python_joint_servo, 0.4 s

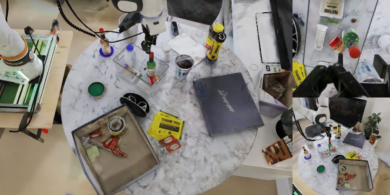R joints 29 21 -27 -114 13 134 21, 612 43 225, 1 0 -100, 44 90 1, 55. Camera 602 -595 974, -1 45 -89, 100 2 0
arm.servo_j([0.512, 0.367, -0.469, -1.981, 0.219, 2.347, 0.363])
arm.gripper.move(0.055)

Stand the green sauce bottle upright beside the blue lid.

arm.servo_j([0.489, 0.397, -0.455, -1.959, 0.225, 2.341, 0.352])
